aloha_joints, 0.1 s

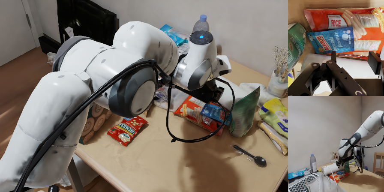R joints 2 43 -2 -92 -2 153 2, 768 -6 136, 30 -4 -95, -1 100 -4, 57. Camera -8 -330 971, 54 44 -72, 64 -77 0
[0.026, 0.746, -0.031, -1.614, -0.027, 2.666, 0.030, 0.65]

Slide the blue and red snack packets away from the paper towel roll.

[-0.004, 0.798, -0.001, -1.546, -0.020, 2.656, -0.030, 0.66]
